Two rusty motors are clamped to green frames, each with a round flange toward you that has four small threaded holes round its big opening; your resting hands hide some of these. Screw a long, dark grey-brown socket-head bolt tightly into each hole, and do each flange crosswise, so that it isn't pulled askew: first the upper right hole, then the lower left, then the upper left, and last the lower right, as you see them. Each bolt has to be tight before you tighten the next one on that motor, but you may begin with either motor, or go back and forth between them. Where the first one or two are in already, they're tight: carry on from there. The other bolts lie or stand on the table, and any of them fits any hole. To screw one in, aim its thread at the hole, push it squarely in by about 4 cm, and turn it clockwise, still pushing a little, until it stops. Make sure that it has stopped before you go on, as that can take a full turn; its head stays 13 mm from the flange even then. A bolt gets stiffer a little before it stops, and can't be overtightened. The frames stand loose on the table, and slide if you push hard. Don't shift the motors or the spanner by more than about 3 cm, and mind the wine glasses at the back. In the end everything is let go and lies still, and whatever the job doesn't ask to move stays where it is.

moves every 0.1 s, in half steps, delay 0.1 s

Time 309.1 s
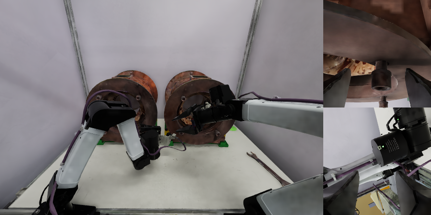C522 R513566369423545546536589474045 L472598408482498598495600502070

L500514500
L500510500
L500504500
L500504484498500496500
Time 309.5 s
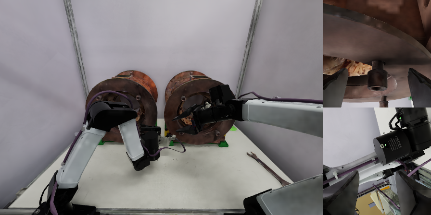C522 R513566369423545546536589474045 L472599408481498598493600501073

L502502470498500493500
L501502438499500480500
L498500408499500467500
L496494404500498463500
L491486418503494457500
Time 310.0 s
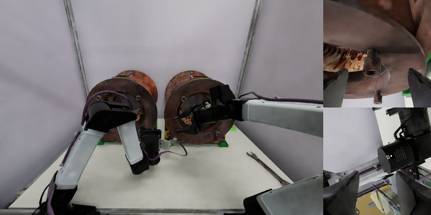C522 R513566369423545546536589474045 L474600401485500599499600500073

L484490452501490469500
L477500472499490483500
L478504483498490493500
L481504486498494499500
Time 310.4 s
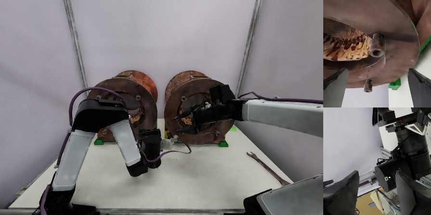C522 R513566369423545546536589474045 L475598395484501599514599501073

L483500486498494499500
L483500486
L486496488
L494494492
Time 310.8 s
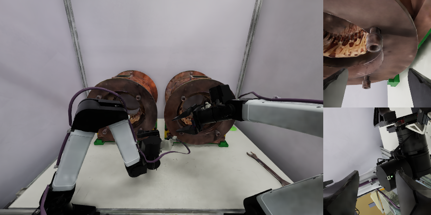C522 R513566369423545546536589474045 L473599394482502598514599501073

L498494496
hold
hold
hold
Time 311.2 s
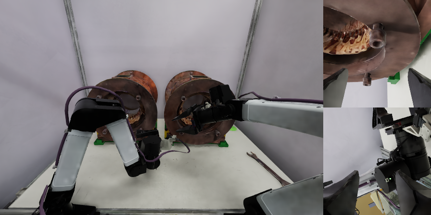C522 R513566369423545546536589474045 L472599393481502598515599501073

hold
hold
hold
hold
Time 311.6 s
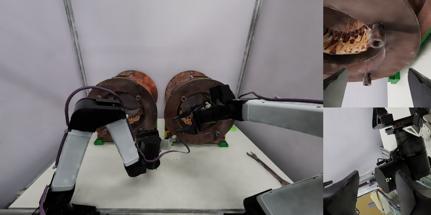C522 R513566369423545546536589474045 L472599393481502598515599501073

hold
hold
hold
hold
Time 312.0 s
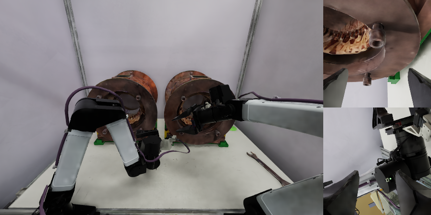C522 R513566369423545546536589474045 L472599393481502598515599501073

hold
hold
hold
hold
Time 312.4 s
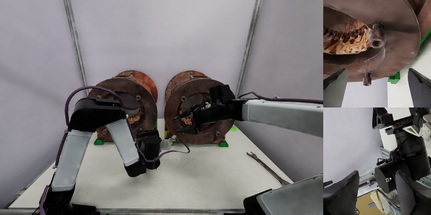C522 R513566369423545546536589474045 L472599393481502598515599501073

done
